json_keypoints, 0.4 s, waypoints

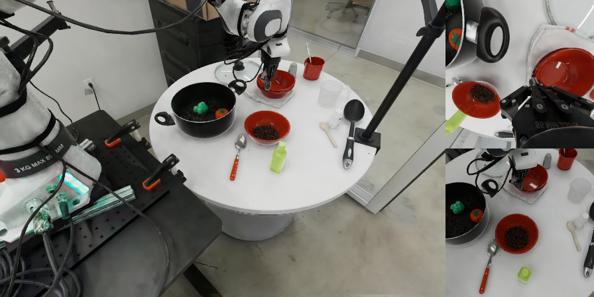R 735 -28 80, 1 0 -100, 98 18 1, 2. Camera 54 -466 614, 45 48 -75, 70 -72 -4
{"arm": {"points": [734.2, -27.7, 200.4, 724.5, -29.7, 80.4, 745.7, -25.8, 80.5]}}

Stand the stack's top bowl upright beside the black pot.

{"arm": {"points": [732.1, -27.3, 268.0, 721.9, -29.0, 148.0, 741.9, -25.3, 148.0]}}
